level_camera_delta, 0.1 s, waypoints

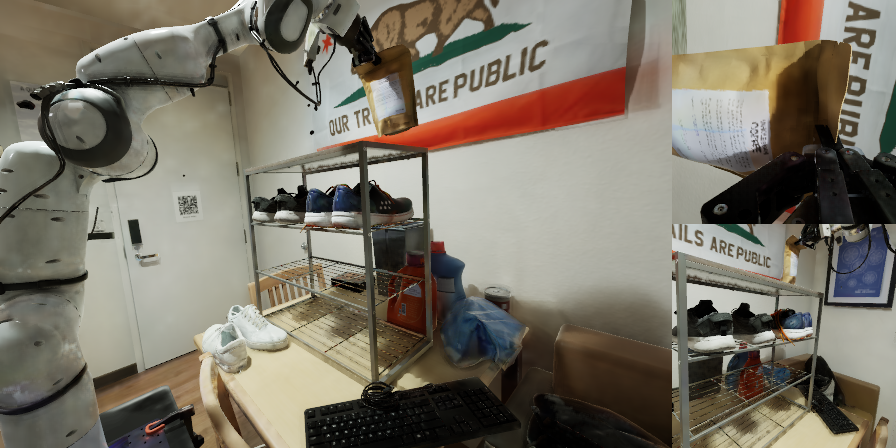R 130 -340 771, 64 28 71, 13 -96 25, 3. Camera 527, -1 12 99, 100 7 0

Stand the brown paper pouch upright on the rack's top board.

R482500539502499504497
